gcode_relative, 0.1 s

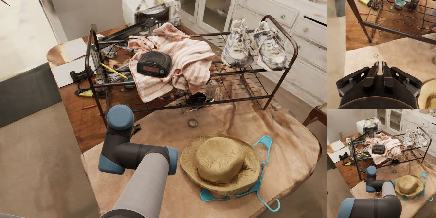R 469 387 128, 25 28 -93, 82 -57 4, 12. Camera 150 8 872, 54 33 -77, 52 -85 0

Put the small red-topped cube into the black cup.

G91 G1 X0.0 Y4.5 Z-6.6 A-1.3 B0.4 C7.3 S13.9
